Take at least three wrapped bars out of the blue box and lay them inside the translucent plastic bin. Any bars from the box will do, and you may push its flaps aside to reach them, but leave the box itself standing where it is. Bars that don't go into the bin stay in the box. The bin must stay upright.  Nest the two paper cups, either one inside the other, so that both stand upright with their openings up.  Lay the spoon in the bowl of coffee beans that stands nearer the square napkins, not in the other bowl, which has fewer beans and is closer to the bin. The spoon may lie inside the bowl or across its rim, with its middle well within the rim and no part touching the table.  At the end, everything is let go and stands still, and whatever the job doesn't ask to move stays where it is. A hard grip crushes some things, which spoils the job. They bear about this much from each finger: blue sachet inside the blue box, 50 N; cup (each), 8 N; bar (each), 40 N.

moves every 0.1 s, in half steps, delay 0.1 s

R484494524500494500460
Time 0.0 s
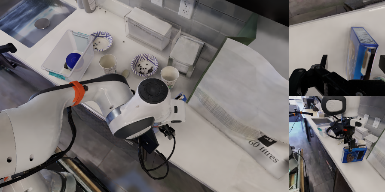C562 R514690317511599508433501574087e408584258

R469490550500486500460
R453484573500480500460
R443484585500478500469
R439484585502478502479
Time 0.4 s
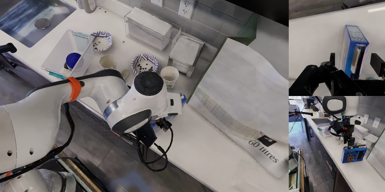C562 R509690325511599508427502568054e408584259

R437486583502478502489
R455486559502486502500
R455492557502484502500
R455500561502484502500
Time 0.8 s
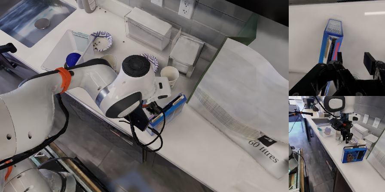C562 R503690335510599509421502561043e408584260

R449508573502482504500
R459508559502484504500
R461520560502484502500
R465530564502482502500
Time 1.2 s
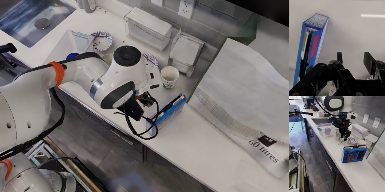C562 R496690344508599509416502555043e408584261

R463538574504478502500
R473532560504482500500
R473536562504482500500
R473540564504482500500
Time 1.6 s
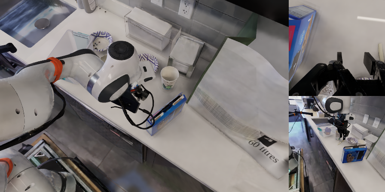C562 R490695352507599510412501547043e411584265

R467546574504478500500
R475536560504484500500
R475540564504482502500
R475542566504480502500
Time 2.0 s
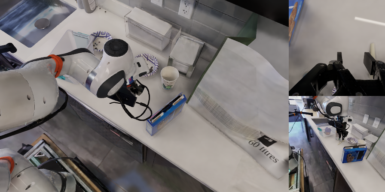C562 R485701360506599511408501539043e413584270

R471548576504478502500
R477538562504484500500
R477544564504482500500
R475548566504480500500
